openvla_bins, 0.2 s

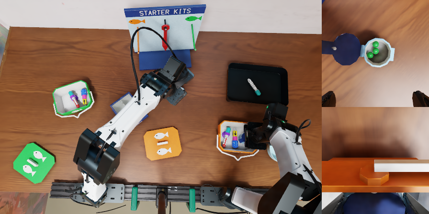R 359 129 822, 0 25 97, -9 97 -25, 44. L 55 -69 788, 31 -3 95, 65 73 -19, 65. Camera 874, 0 -25 -97

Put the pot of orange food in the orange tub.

128 128 128 128 128 128 0 128 128 128 128 128 128 173
